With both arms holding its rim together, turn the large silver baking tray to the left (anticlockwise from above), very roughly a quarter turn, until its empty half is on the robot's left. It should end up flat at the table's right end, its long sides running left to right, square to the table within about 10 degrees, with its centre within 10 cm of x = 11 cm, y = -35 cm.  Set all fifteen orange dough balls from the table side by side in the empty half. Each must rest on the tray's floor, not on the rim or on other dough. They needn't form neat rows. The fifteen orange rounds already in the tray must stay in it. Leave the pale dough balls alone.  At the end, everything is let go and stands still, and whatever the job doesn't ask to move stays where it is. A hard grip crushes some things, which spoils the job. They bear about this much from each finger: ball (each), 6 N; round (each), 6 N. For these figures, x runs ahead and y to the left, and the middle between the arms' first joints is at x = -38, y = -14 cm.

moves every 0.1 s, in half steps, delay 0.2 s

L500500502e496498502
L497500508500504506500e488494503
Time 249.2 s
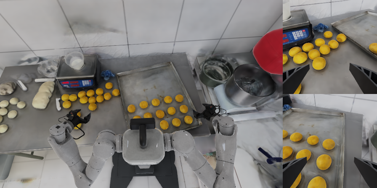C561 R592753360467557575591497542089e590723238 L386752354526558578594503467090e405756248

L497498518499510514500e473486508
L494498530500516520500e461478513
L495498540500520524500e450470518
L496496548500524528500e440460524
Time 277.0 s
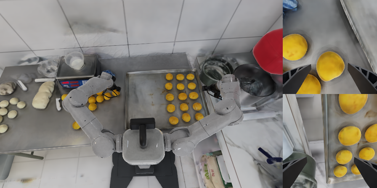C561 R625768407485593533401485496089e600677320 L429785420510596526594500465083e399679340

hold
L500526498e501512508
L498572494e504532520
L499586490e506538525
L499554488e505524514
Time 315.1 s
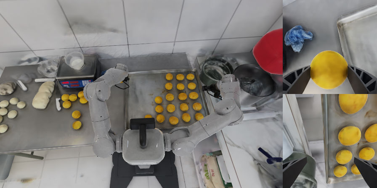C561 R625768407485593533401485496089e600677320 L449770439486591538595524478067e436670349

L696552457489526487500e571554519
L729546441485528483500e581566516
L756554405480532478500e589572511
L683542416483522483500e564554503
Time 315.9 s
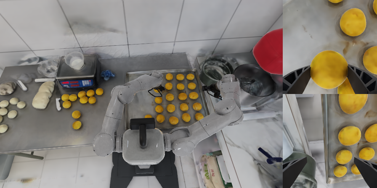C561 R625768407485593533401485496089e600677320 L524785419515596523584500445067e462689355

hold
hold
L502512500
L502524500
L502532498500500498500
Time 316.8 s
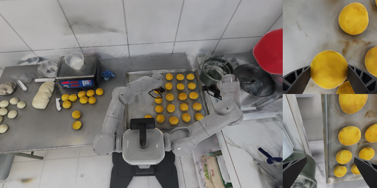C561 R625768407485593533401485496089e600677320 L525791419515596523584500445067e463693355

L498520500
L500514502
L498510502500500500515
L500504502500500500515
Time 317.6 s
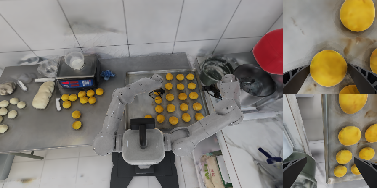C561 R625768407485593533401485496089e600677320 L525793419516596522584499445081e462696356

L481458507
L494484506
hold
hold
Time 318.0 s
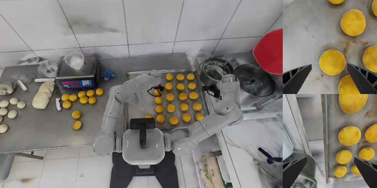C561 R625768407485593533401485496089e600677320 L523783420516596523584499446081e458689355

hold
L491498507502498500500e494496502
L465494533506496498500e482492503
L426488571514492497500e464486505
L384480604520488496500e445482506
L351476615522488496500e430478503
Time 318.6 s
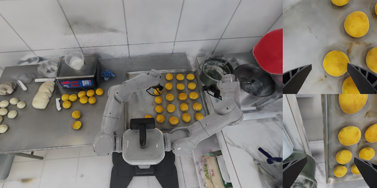C561 R625768407485593533401485496089e600677320 L519783424517595526585500447081e456688356

L317470619524488498500e418476500
L289468606524490498500e408474493
L267470585522494500500e399474486
L255476554518498501500e395476478
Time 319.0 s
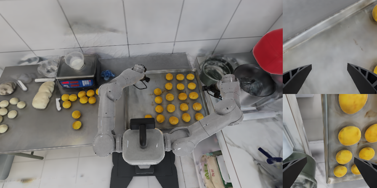C561 R625768407485593533401485496089e600677320 L488778446518589542588505453081e442684356

L254486516512502501500e394480470
L261500478506504502500e396484464
L278514443498506502500e403490459
L304528415492508499500e411494455
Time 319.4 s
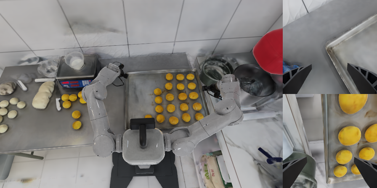C561 R625768407485593533401485496089e600677320 L441774455519583552587510451081e422680351

L331534397488510497500e421498456
L364538389486510495500e431502457
L395534398486506495500e445504462
L430526417488504495500e460504471
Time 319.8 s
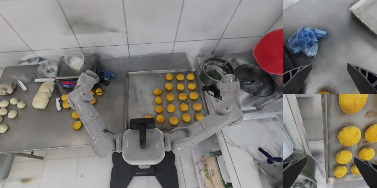C561 R625768407485593533401485496089e600677320 L405780437524586545582506444081e405679343

L462514451494504496500e477502482
L483506481e490502493
L494500496
hold
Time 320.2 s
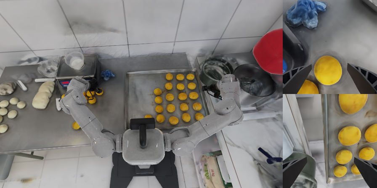C561 R625768407485593533401485496089e600677320 L392785423528588538580500440081e397679338

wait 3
L498526500e499516508
L498572500e498546522
L498588496e498554524
L501556492e499532514
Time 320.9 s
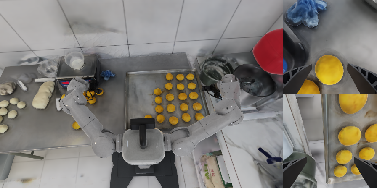C561 R625768407485593533401485496089e600677320 L392788423529588539580500440081e397681339

L500516498
hold
hold
hold
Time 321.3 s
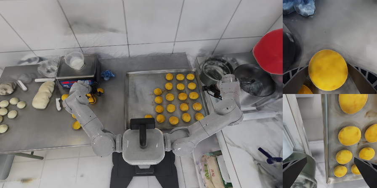C561 R625768407485593533401485496089e600677320 L392797422529588537580499440081e397687342

L500498502500498500485
L500498502500500500485
L500500500500500500492
hold
hold
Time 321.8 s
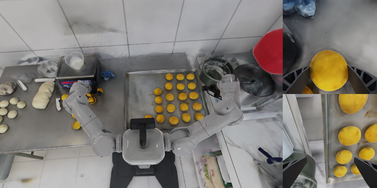C561 R625768407485593533401485496089e600677320 L391797422528588538580499441068e397687341

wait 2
L500474500500500500495
L500448500500500500495
L508424507
L519418507502500500507
L516446507
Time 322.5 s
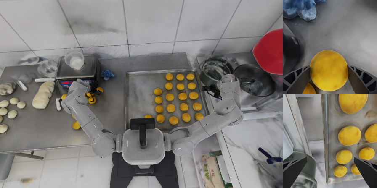C561 R625768407485593533401485496089e600677320 L392791422529588537581499441068e397683340

L504478504
hold
hold
hold
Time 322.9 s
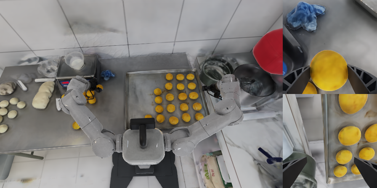C561 R625768407485593533401485496089e600677320 L394783423529588538580500441068e398677338

hold
L505496512502500502500e508498507
L524484550506496506500e525498520
L555470596513492511500e547500536
L601458630519494511500e570504549
L646458641519494509500e592510559
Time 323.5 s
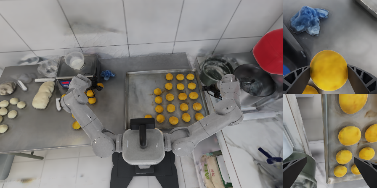C561 R625768407485593533401485496089e600677320 L398779433523587543583506444068e404677342

L694466635518494505500e610520560
L740484610514494501500e624530555
L777504571508496497500e633538548
L799526523499498492500e636546534
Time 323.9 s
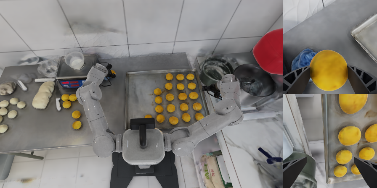C561 R625768407485593533401485496089e600677320 L427771458515582555586516451068e421680351

L799542474491500489500e633552520
L782552435485502489500e626554507
L754554409479504490500e613552496
L710550400479506492500e593546489
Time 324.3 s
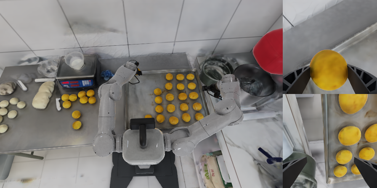C561 R625768407485593533401485496089e600677320 L484776460517582554588511455068e447688357

L655538411483506493500e567534487
L591524441488504495500e539520491
L536508479e514508497
L506502496
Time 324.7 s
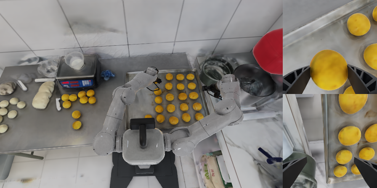C561 R625768407485593533401485496089e600677320 L522784442523588542587501451068e464695355

hold
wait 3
L500512502
L500524502502498500500
L498532500
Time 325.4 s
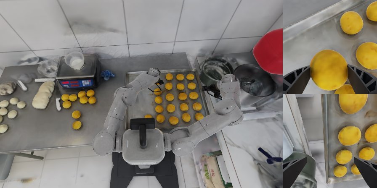C561 R625768407485593533401485496089e600677320 L525785441524588541587499451068e465697355

L500530498
L500530500e496530506
L502530500e496532506
L502528496
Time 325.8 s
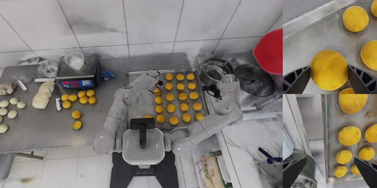C561 R625768407485593533401485496089e600677320 L524790441523588542587501451068e465700355

L498522498
L500516500
L500510500500500500514
L502506498500500500514
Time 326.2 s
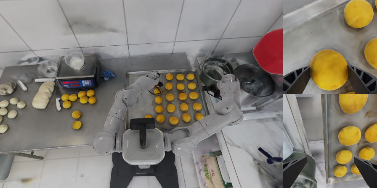C561 R625768407485593533401485496089e600677320 L524795441523588542588500452068e465704356

L502476498500500500509
L502450498
L490432501
L478432498
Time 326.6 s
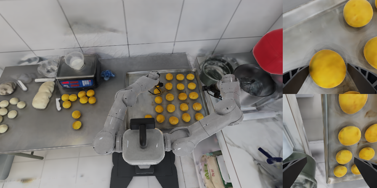C561 R625768407485593533401485496089e600677320 L525793441523588541588500452081e464703356

L482458499
L494482504
hold
hold
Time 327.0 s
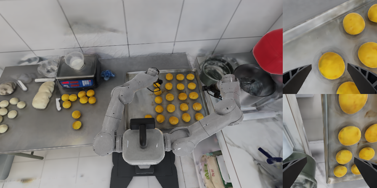C561 R625768407485593533401485496089e600677320 L522783441523588542588500452081e461694356

L483500507500496502500e494496502
L434492529504488504500e476484504
L363478556509478509500e445466506
L292462575515466511500e418448502
L236452570515456511500e396436494
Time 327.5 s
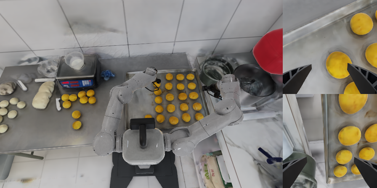C561 R625768407485593533401485496089e600677320 L509781446517587546591504459081e455690356

L190448547515446511500e377430481
L166448509513438509500e364430464
L298470491506462504500e416458474
L304478463506462500500e415462461
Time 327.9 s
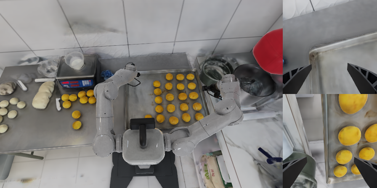C561 R625768407485593533401485496089e600677320 L459773455495582556599513490081e437680354

L252490417506446494500e386456439
L308494433502458496500e413470451
L348506412499460492500e422480446
L334528367499448488500e401482426
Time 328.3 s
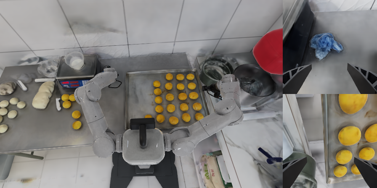C561 R625768407485593533401485496089e600677320 L410770444475580554596513525081e414671343

L326550330495440484500e388492409
L394558338494450477500e406504415
L440556363496460480500e425510426
L472546396495472484500e448512444
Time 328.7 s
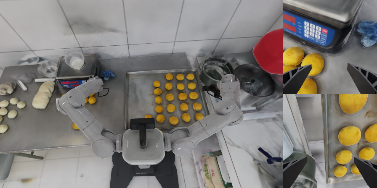C561 R625768407485593533401485496089e600677320 L383777419466584543583506555081e399669332

L493530437497484488500e470510466
L498510478500494494500e487504485
L498500496
hold
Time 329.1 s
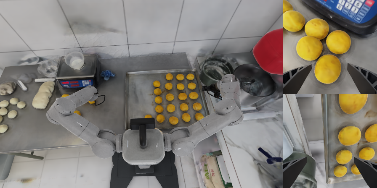C561 R625768407485593533401485496089e600677320 L377785401468588535573500568081e389671322

hold
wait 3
L500526500e503512516
L500572502e503536540
L498586496e503544546
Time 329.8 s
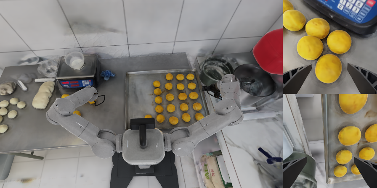C561 R625768407485593533401485496089e600677320 L377786401468588536573498569081e388673323

L499554490e502528526
L498516496
hold
hold
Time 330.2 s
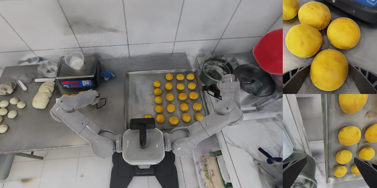C561 R625768407485593533401485496089e600677320 L376797400468588534573499569081e389677327

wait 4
L500500500500500502482
L500498500500500500482
L502500498498500500490e485512489
Le485512489
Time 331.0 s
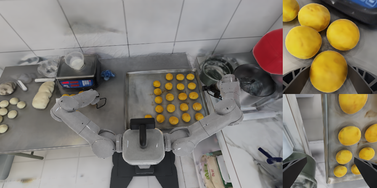C561 R625768407485593533401485496089e600677320 L376797400468588535573499569069e389677327

hold
hold
L500474500500500500495
L500448500500500500495
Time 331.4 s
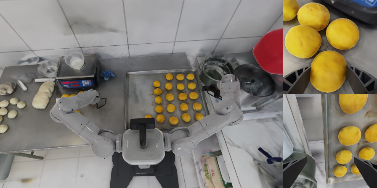C561 R625768407485593533401485496089e600677320 L376797400468588534573500569065e387678326

L509424509e476490452
L517418511502498500507e472496450
L517448513
L507480509
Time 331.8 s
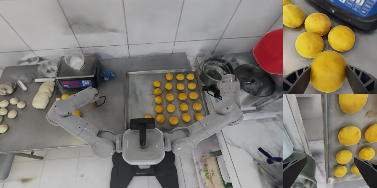C561 R625768407485593533401485496089e600677320 L377787400467589533573501569064e385676321

hold
hold
hold
hold
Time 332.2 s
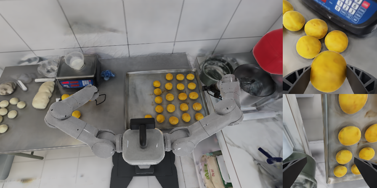C561 R625768407485593533401485496089e600677320 L379783401468588534572500569064e384675318

L503492516502506502500e506498506
L514476557505520508500e520490526
L540456609509538515500e544482555
L585446651511556519500e570482580
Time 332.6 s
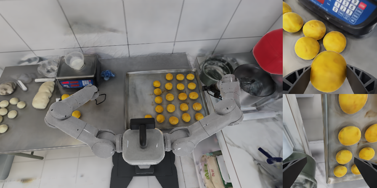C561 R625768407485593533401485496089e600677320 L380781404468588536575500566064e386675320

L644452669508570521500e593490599
L710474662503580516500e612506609
L773506633497586510500e626526608
L814534586492586505500e633544598
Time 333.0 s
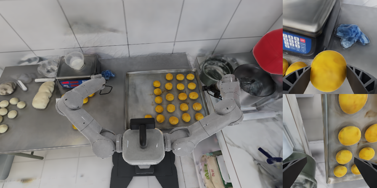C561 R625768407485593533401485496089e600677320 L402771435478581554596506529064e400673335

L829558531486580501500e634558582
L814568484482572495500e628566564
L773566450481560493500e611564542
L705552443484542493500e586552527
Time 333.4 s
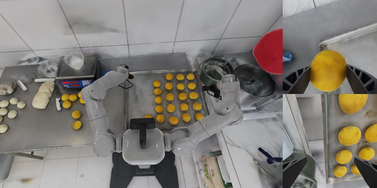C561 R625768407485593533401485496089e600677320 L464776449510585553595508469064e425681353

L625534459490524495500e553534512
L550516482496510498500e522516506
L510504497
hold
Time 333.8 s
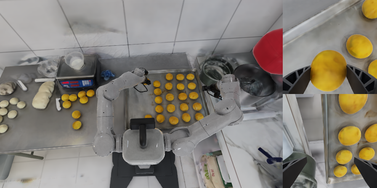C561 R625768407485593533401485496089e600677320 L500785440526588539584500445064e440689358

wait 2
L500514502
L500526502
L500532500
L504530500
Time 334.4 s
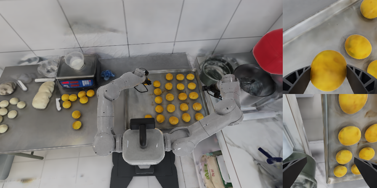C561 R625768407485593533401485496089e600677320 L500786441526588540583500445064e441690358

L504530500e524510502
L504532498e526510502
L502526498
L502520498
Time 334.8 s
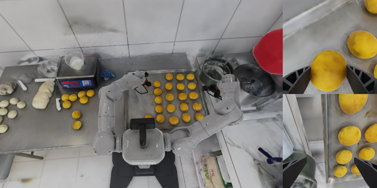C561 R625768407485593533401485496089e600677320 L500792441527588539583499445064e442694359

L502518498
L502510498498500500518
L504504498498500500518e518494497
L504476498500500500510e517474493
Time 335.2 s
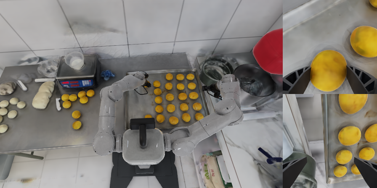C561 R625768407485593533401485496089e600677320 L500796441526588539583500445068e444695359

L502446500
L494430498
L483432491
L486458495
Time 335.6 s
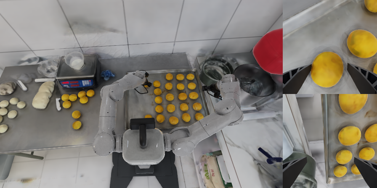C561 R625768407485593533401485496089e600677320 L500790440526588539583499445081e445690358

L496484500
L500500496
L500502496
hold
